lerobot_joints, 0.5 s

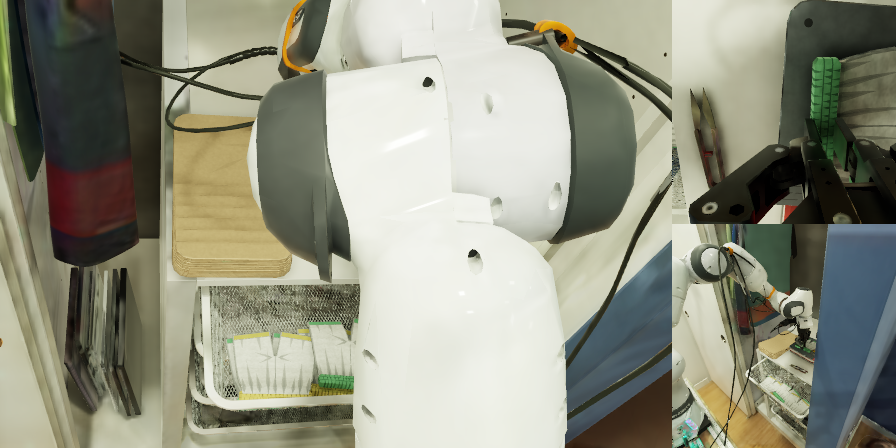R joints 16 37 -25 -104 18 137 69, 645 -82 72, -1 -3 -100, 100 8 -1, 17. Camera -10 184 885, 55 -22 -81, -9 -98 20
{"j1.pos": 16.0, "j2.pos": 36.7, "j3.pos": -25.0, "j4.pos": -103.7, "j5.pos": 17.9, "j6.pos": 137.5, "j7.pos": 69.1, "grip.pos": 19}

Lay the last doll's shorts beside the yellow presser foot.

{"j1.pos": 15.5, "j2.pos": 35.9, "j3.pos": -24.4, "j4.pos": -105.1, "j5.pos": 20.1, "j6.pos": 138.1, "j7.pos": 66.6, "grip.pos": 0}
